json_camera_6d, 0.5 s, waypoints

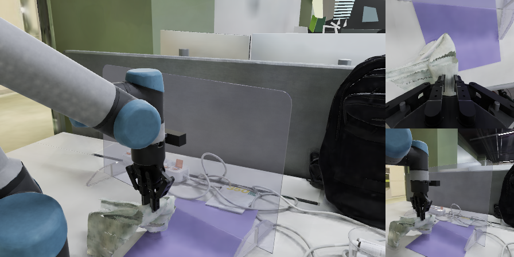R -97 170 792, 0 95 31, 80 18 -57, 16. Camera 555, 0 -95 -31
{"arm": {"position": [-0.097, 0.170, 0.792], "rotation": [0.601, -0.250, 0.759, 0.799, 0.184, -0.573], "gripper": 0.016}}

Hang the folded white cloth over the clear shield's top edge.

{"arm": {"position": [-0.097, 0.154, 0.787], "rotation": [0.601, -0.247, 0.760, 0.799, 0.184, -0.572], "gripper": 0.000}}
